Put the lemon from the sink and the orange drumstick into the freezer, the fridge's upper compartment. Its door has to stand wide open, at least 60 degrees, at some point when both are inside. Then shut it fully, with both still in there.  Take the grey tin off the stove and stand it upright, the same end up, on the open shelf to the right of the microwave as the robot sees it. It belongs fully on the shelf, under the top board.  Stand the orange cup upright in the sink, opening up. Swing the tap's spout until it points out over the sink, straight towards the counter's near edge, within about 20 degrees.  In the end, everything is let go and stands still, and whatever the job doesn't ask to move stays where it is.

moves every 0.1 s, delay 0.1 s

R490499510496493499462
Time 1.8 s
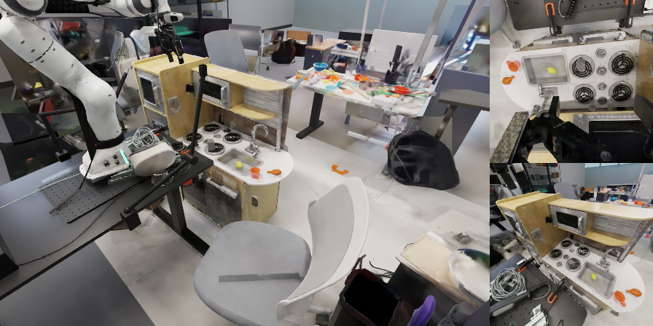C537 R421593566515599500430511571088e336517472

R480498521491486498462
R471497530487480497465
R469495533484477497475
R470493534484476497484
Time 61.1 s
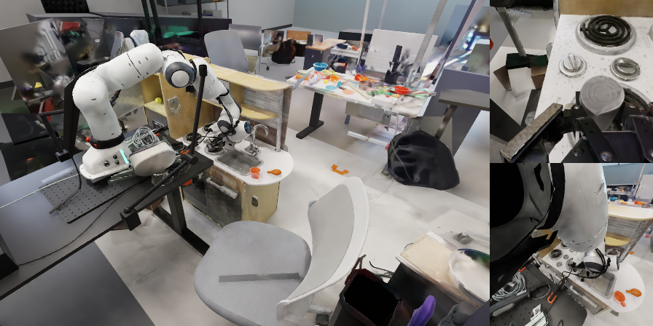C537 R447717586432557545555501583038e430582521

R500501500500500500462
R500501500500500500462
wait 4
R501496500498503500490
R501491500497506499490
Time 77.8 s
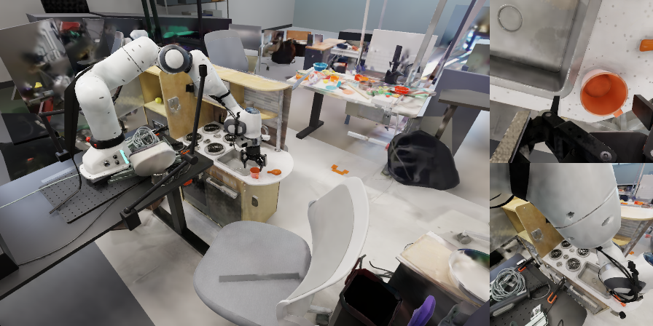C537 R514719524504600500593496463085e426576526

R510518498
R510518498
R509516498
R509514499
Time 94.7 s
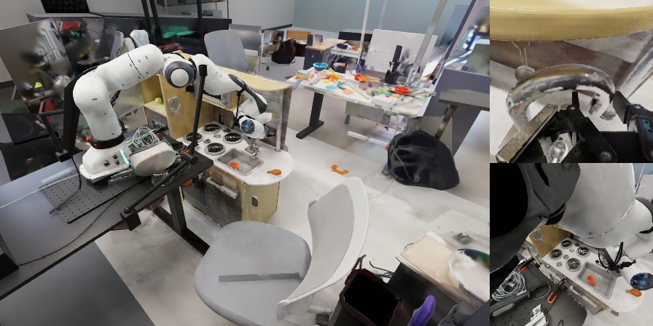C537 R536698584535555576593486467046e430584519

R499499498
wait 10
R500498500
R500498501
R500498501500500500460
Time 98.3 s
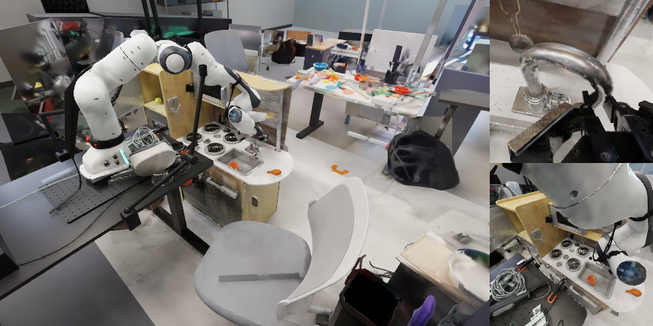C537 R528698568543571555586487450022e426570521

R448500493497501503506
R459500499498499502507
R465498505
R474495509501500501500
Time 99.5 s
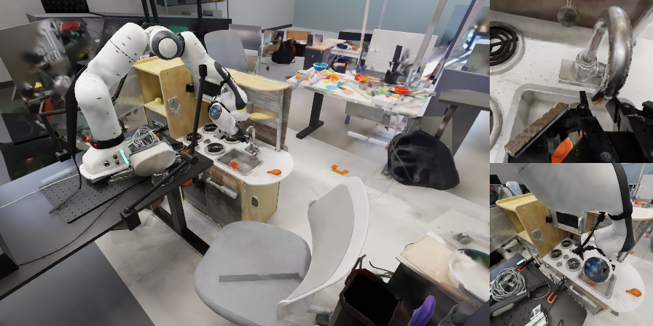C537 R503700568541576551585489449028e420558524

R500494508503501499500
R502494507503501499500
R504494505503501499500
R507494504503501499500
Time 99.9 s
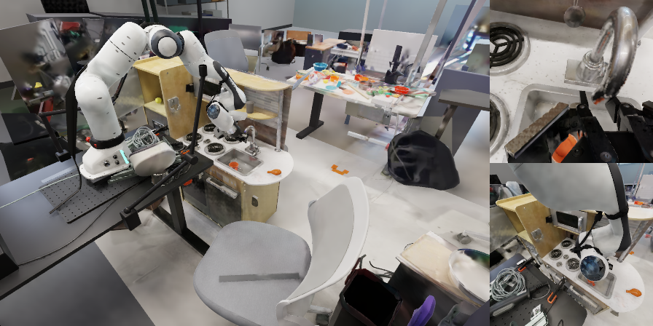C537 R501700569541576551585489448028e419557525

R508494503503501499500
R509494503503501499500
R508494503503501499500
R508495502503501499500
R507497501
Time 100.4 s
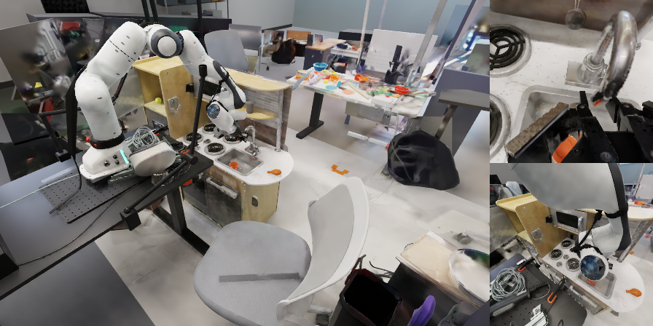C537 R501699570541575552585489449028e419557525

R506499500
R504500500
R502501501
R501501501
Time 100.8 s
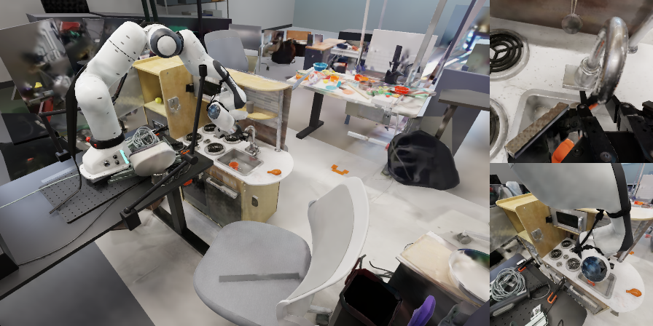C537 R503698570542574553585489448028e419557524

hold
hold
hold
hold
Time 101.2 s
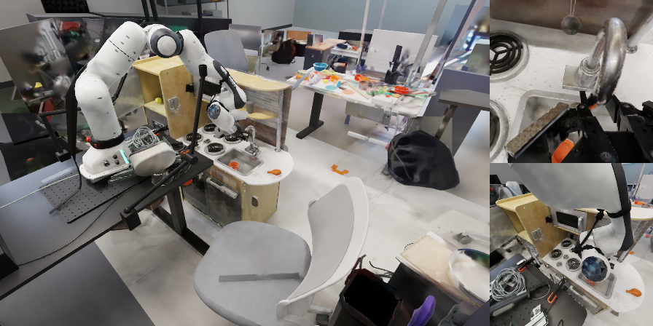C537 R503698570542574553584490447028e419557525

R500502500
R500502500
R500502500
R500502500
R500502500
R500502499
R501502499
R501502499
R500502500
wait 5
R500500499499500500522
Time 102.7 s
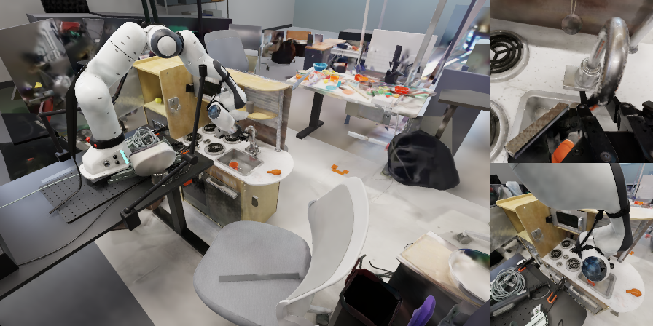C537 R503698570542574553585490448028e419557525

R500500499499500500522
R500500499499500500519
R500500499499500500510
hold
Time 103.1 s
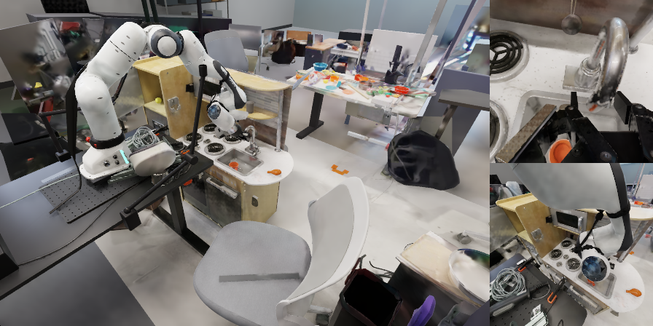C537 R503698570542574553585490448049e419557525

hold
hold
hold
hold
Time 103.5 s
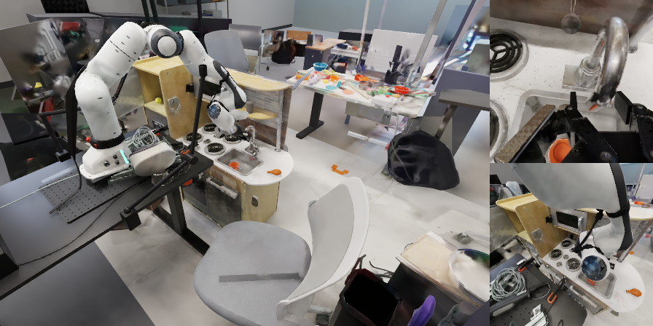C537 R503698570542574552584489448050e419557525

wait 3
R495491494500502502500
R489483488500504505500
R485473481500506507500
R480463477500507508500
R479456471500510510500
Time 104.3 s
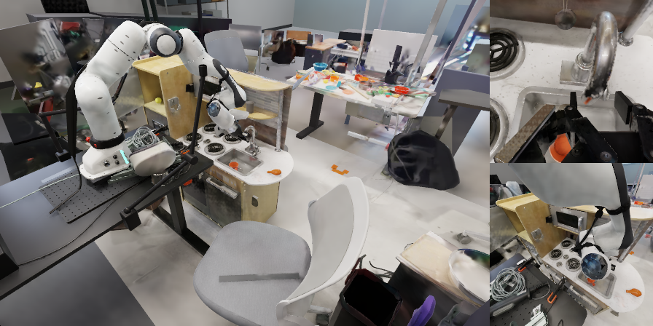C537 R502696566542577548581492442050e417554523

R479453467500513512500
R487459465501517513526
R494467464501519513526
R503479466501520511523
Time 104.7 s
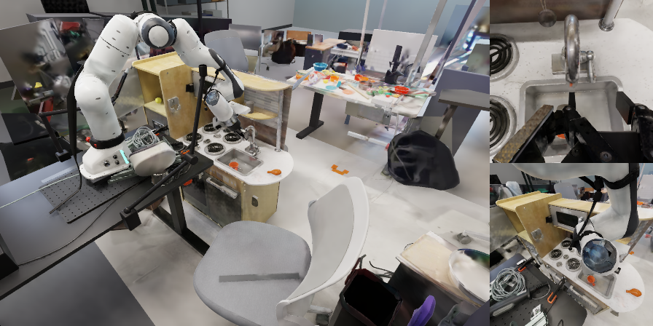C537 R502686557541582540572499430057e414547519

R509490468501521511514
R515500471501521510505
R519507474501521509500
R524516476501521507500
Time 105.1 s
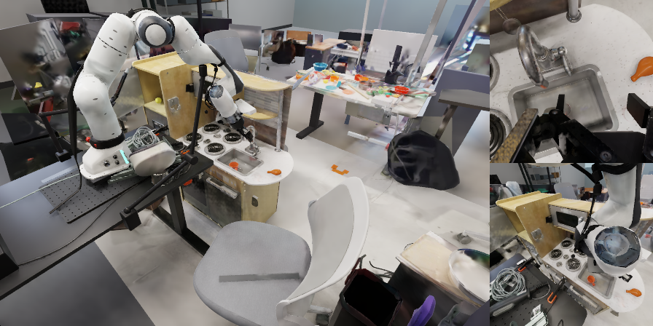C537 R507682547541586531554505416076e415545516

R529523477500521506500
R525522483500515504500
R527525485499514503500
R529527485498515502500
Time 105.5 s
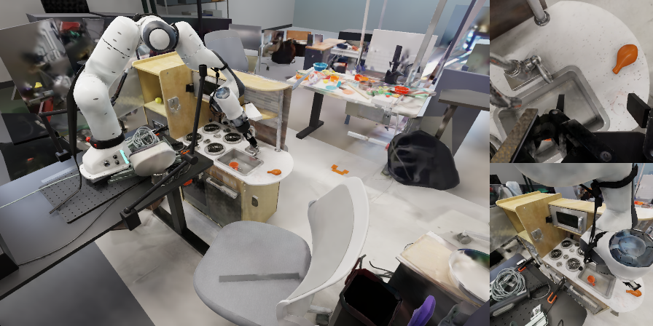C537 R515686540542588523535508407075e418550517

R529526486498514502500
R531529485498514501500
R532532485498514501500
R531532485498513501500
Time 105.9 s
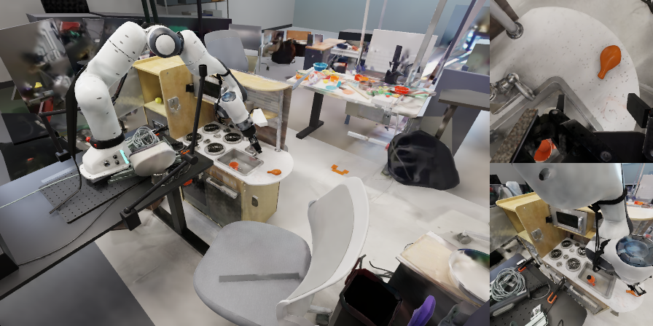C537 R523692535544589514519506402075e420558523

R525528489498510501500
R520527492499508501500
R517524494500506501500
R515522494500505502500
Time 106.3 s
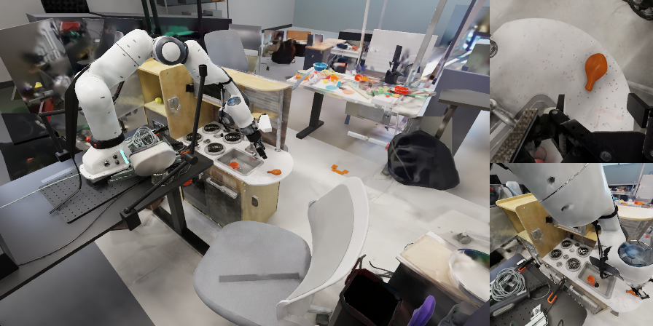C537 R530698531547588506507503400075e422568529

R513519493500504502500
R510517494500503502500
R507516495501503503500
R505516495501502503500
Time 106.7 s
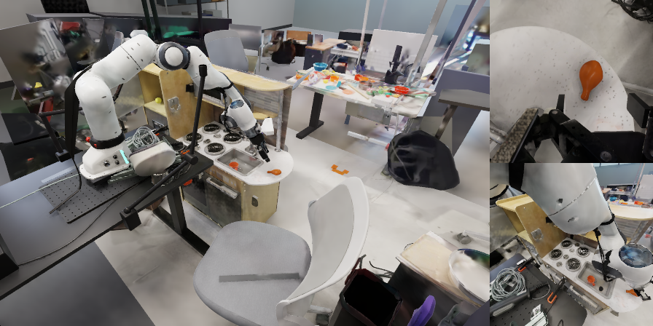C537 R535702529548588502501502400075e423574531

R505515495501502503500
R504515495500502503500
R503514496500501503500
R500513497500500503500
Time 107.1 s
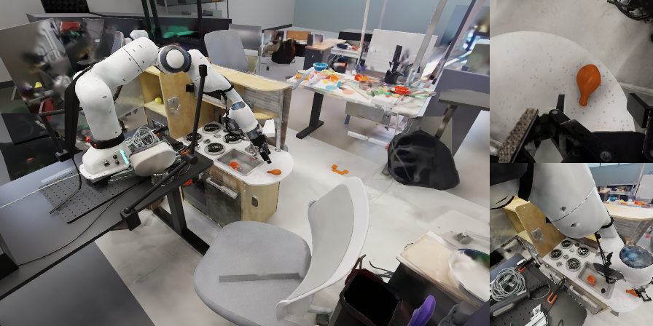C537 R537703528549587500497502400075e423578532

R498511498501500504500
R498510497501499504500
R498508497501499504500
R497508497501499504500
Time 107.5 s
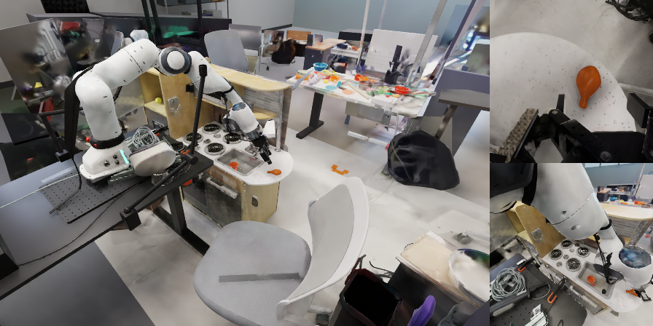C537 R538705528549587500496501400075e423579533

R497507497501499503500
R498505498
R499503498e500502501
Re499501502
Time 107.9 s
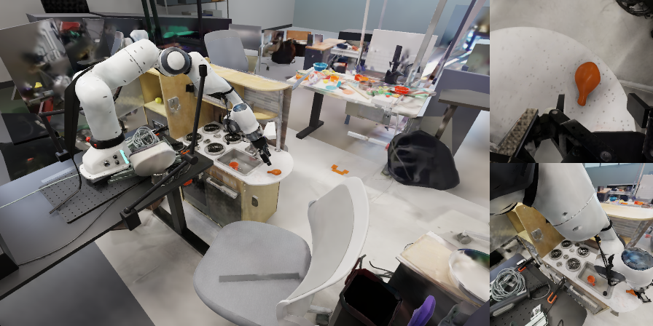C537 R537706528547588500497502400075e423580532

hold
hold
R500499502
R499499502
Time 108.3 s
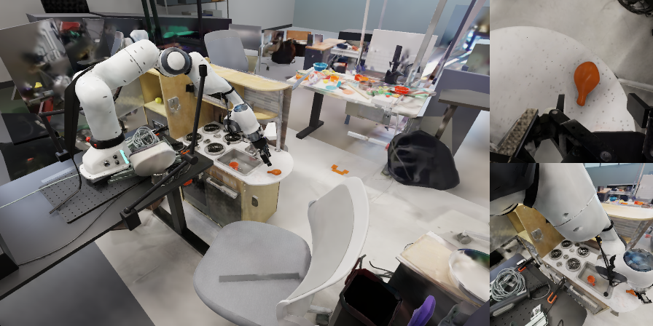C537 R537707527546589501497502400075e423580532

hold
hold
hold
hold
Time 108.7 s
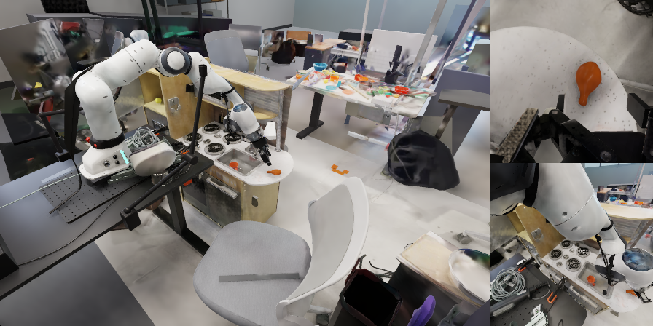C537 R537706528547588501497502400075e423580533

hold
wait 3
R506513500
R512526500500501499500
R518536499500501497500
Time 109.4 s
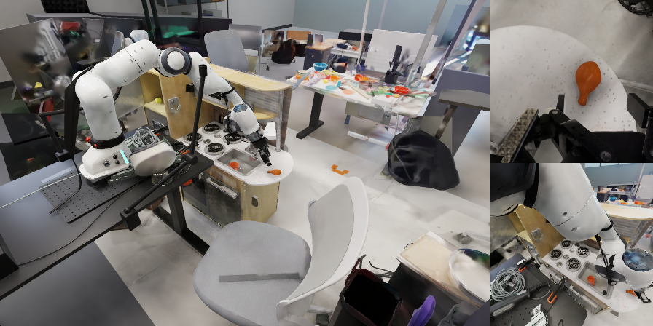C537 R537708528546589501498502400075e423583533

R521540499500501496500
R519533498501502496500
R520527499502502496500
R520520501503502496500
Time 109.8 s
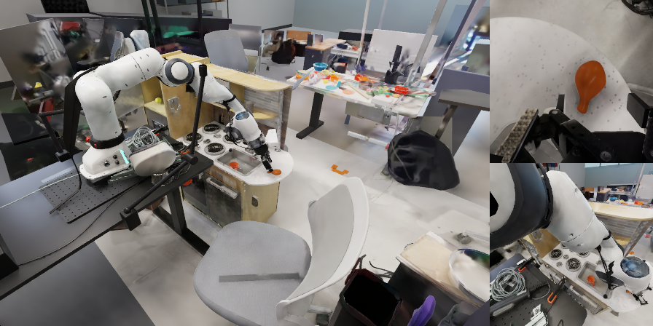C537 R540718527547588501500501400075e425593532

R519515502503502495500
R515510502503502496500e503522493
R513509501503502496500e502520493
R512508501502501496500
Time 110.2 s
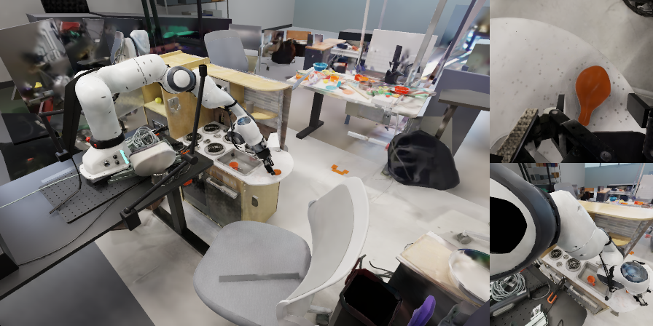C537 R543722528548587502500502400075e426599530

R512508500502500497500
R511507498501500497500
R511507497501500497500
R511507498502499497500
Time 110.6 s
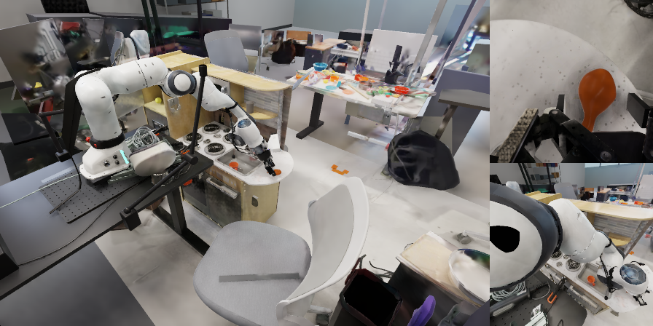C537 R544724528550587503500504400075e426602529

R510506499502499497500
R509504499502500498500
R507502499
R506500500
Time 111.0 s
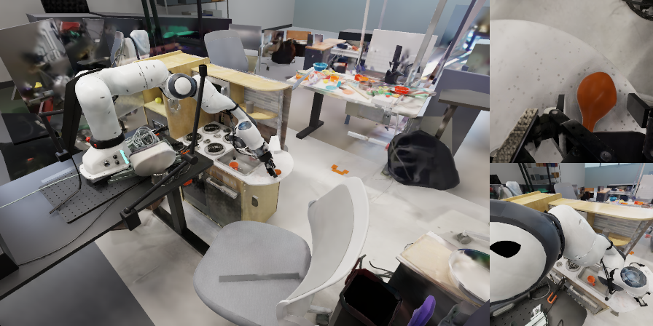C537 R546726528551586504502504400075e426605528

R505500500
R504500500
R503500499
R502500499
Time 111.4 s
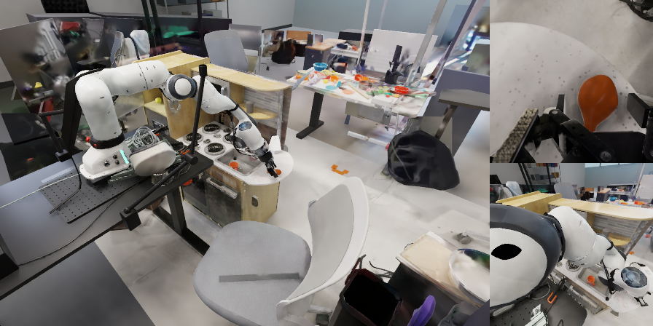C537 R547726528551586505502505400075e427606527

R502500499
hold
hold
hold
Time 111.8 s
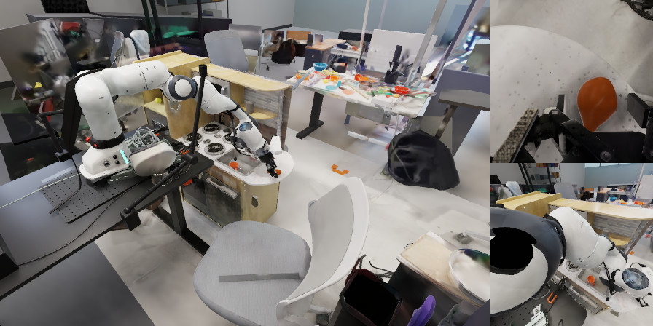C537 R547726528551586506501506400075e427606526

hold
hold
hold
R499500500499499500460
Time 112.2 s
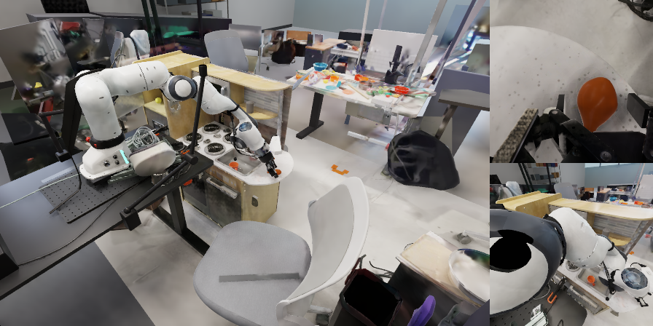C537 R547726528552585505501506400075e427606526

R499500500499500500460
R499500500500500500460
R499500499500500500460
R499500500500500500460
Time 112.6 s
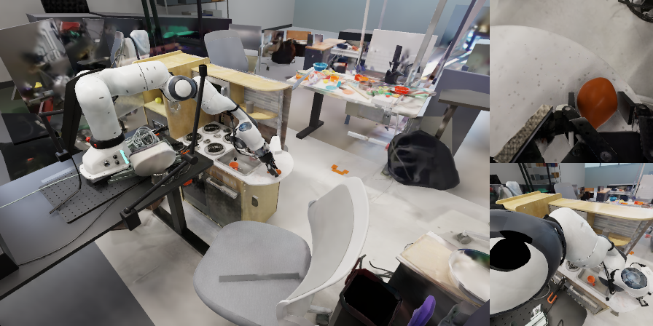C537 R547726528552585505501505400050e427606526

R499500499500500500460
R499500499500500500460
R499500499500500500460
hold
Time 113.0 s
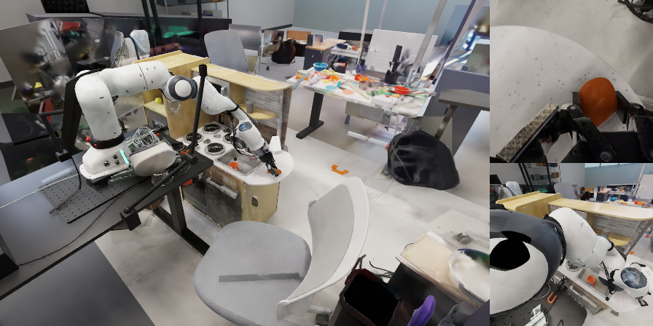C537 R547726528552585505501505400045e427606526

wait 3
R499495499499497500490
R499490499497495499490
R499483500496493499490
R498476502496493499490
R497468503497493499490
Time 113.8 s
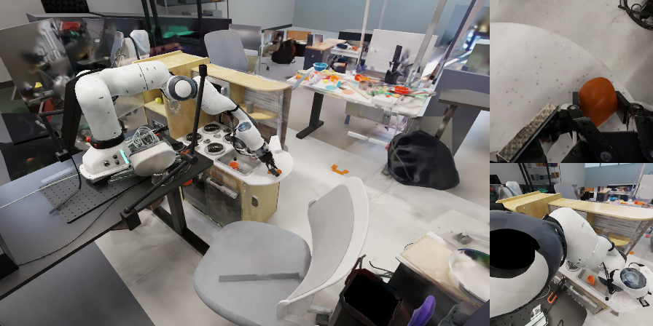C537 R548725527553584504507501400045e427605526

R495463503497493500490
R494470502498496501490
R493478501
R491487501
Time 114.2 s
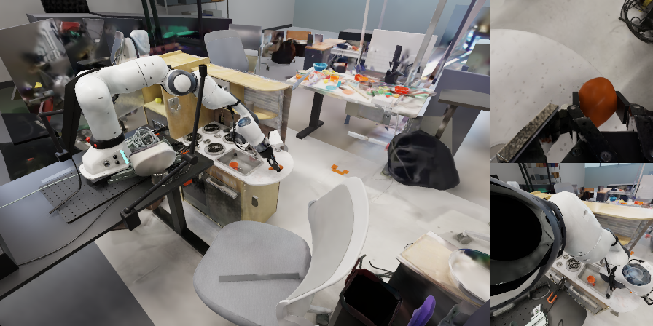C537 R549718528555583505513497401045e428599527

R491494502
R492496503
R493495503
R495494503e500489500
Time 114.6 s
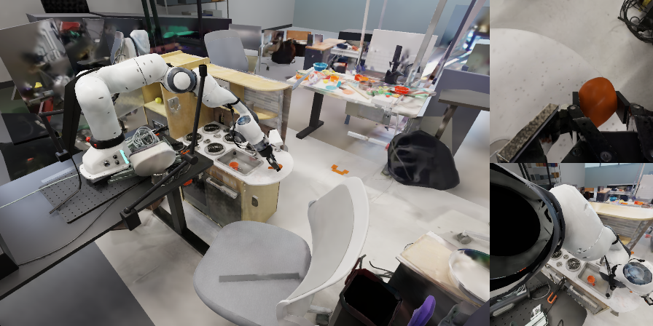C537 R548717528554584504514496401045e428596527

R497494502
R499496500
R500498499
hold
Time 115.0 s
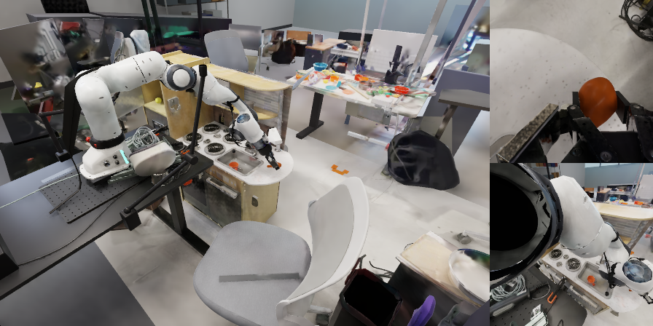C537 R547715528553584505513497401045e427594527

R501502499
R502503499
R502502499
R503501499
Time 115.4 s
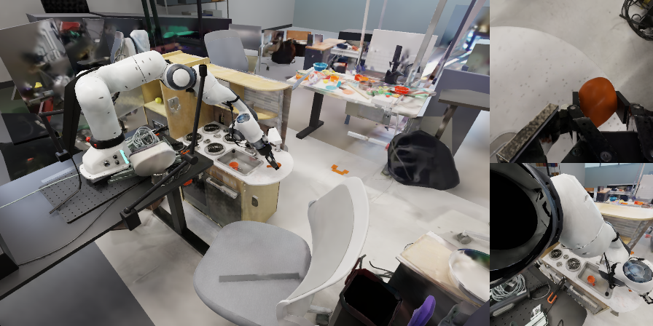C537 R546715528553585505514497401045e428594527

R503500500
R503500500
R503500501
R502500501
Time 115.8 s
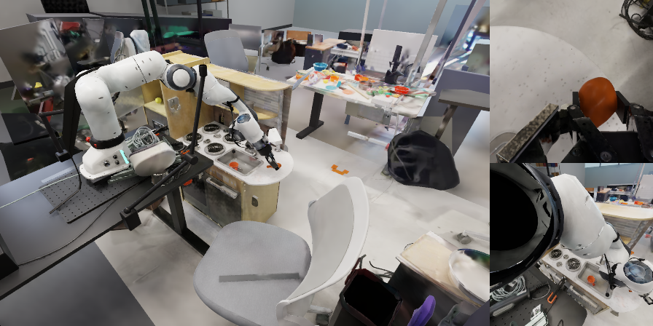C537 R546715528553585505514497401045e428594527

R502500501
R502501501
hold
hold
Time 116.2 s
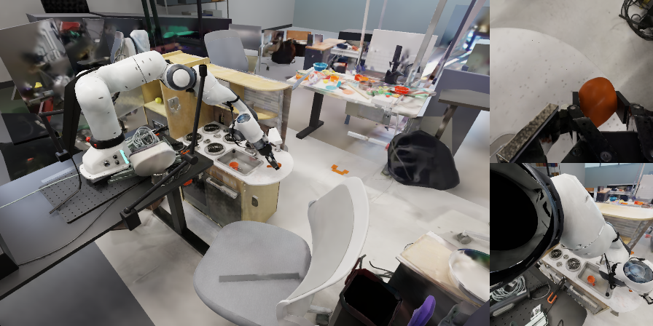C537 R547715528553585505513497401045e428594527

hold
R501502499
R487501506498494502490
R474499513496488504490
R469498515495485505490
R459493516494483507490
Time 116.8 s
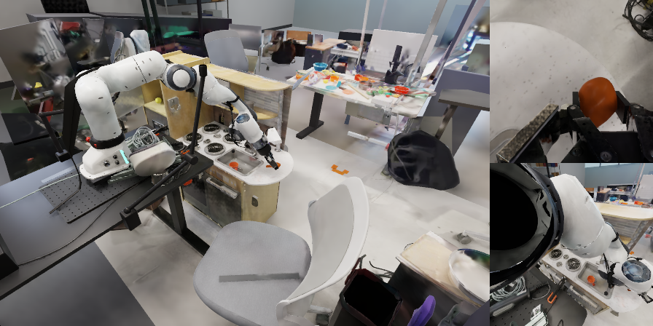C537 R545716530552585506518496402045e428593527

R452489517494481508490
R452487515495482508490
R447486517495480508490
R444487517495479508490
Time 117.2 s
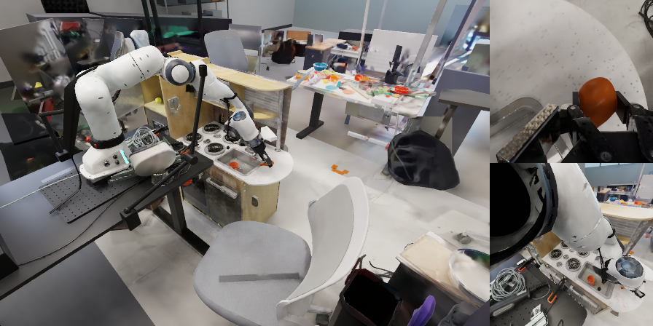C537 R536716536547588509533492406045e427586528

R444488515496480508490
R443488514497480508490
R442487514497480508490
R442487514498480508490
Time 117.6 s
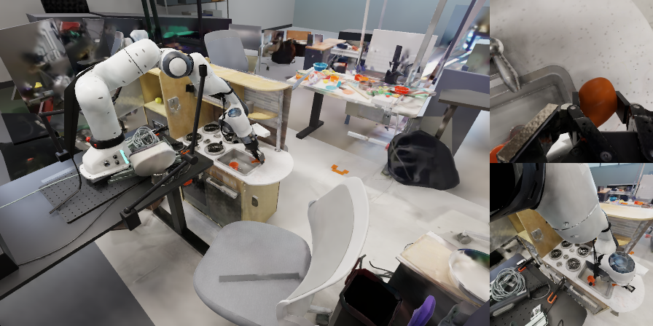C537 R523716542540591514550491414045e425578528

R441486515499480508490
R440486517500479508490
R439486518501479508490
R439485519503478508490
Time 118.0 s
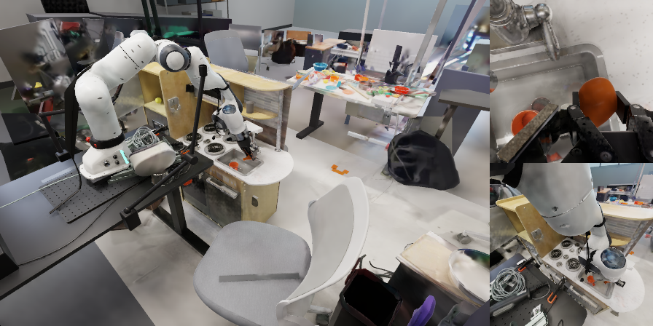C537 R511714548532593518564493424045e424570527

R439485520504479508490
R440484520505479508490
R452485513504484507490
R452484514505484506490
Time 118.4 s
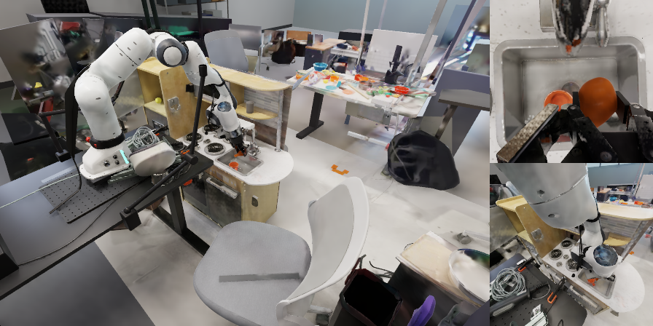C537 R498713555524594525577498436045e422564525

R450483516506483506490
R445483519507482506490
R453484514506485506490
R452482514507485505490
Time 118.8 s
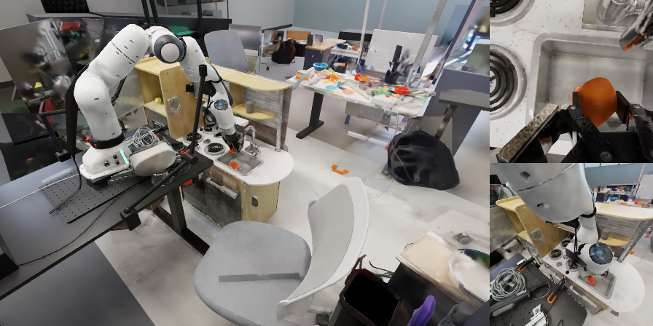C537 R486710562515593533586504449045e421558522

R450481516508485505490
R445479519509484505490
R453481514508487505490
R453480513509487504490
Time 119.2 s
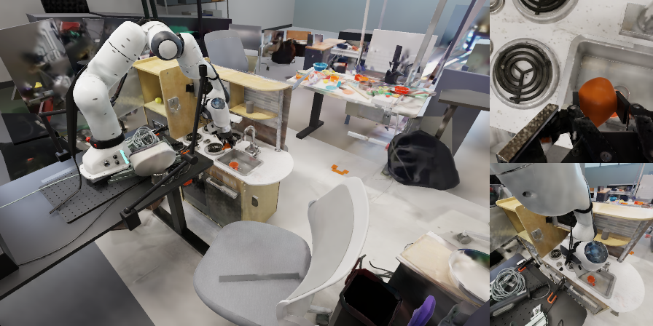C537 R476707569508591540592509461045e420554520

R451479514510487504490
R446477516511486504490
R454480512509489504490
R453478511510489503490
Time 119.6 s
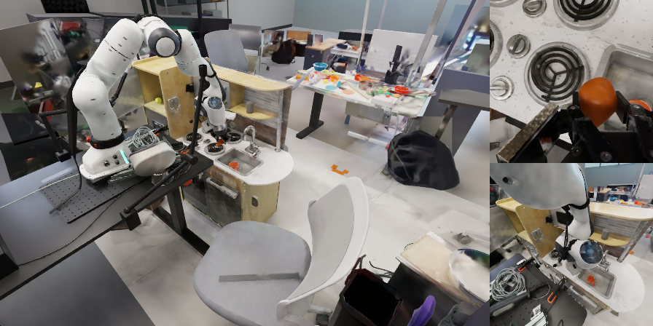C537 R467704574501589546595514471045e418551517

R451477512511489503490
R446476514512488503490
R454478509510490502490
R453477509510490502490
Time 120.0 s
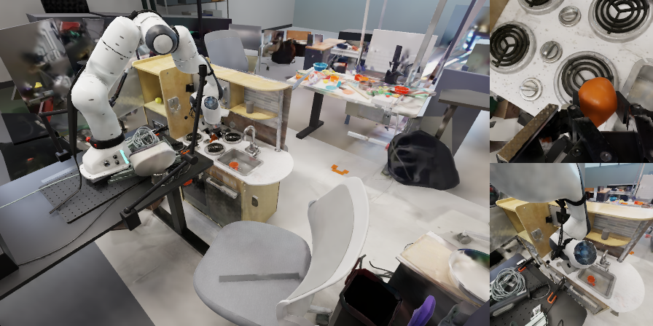C537 R456700580494584554597518482045e417547515

R451476509511490501490
R447474511513490501490
R455478507511492501490
R455477506511493501490
